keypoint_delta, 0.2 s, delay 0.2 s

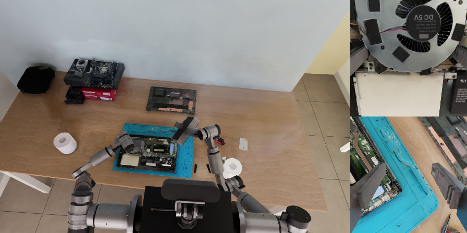R 7 1082 638, -39 74 55, 60 -26 76, 50. L -257 1243 568, 1 98 19, 100 1 -9, 84. Camera 1277, 0 83 55, 100 0 0

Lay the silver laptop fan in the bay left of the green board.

R501503500504500502498503495 L502503502458500503539500496
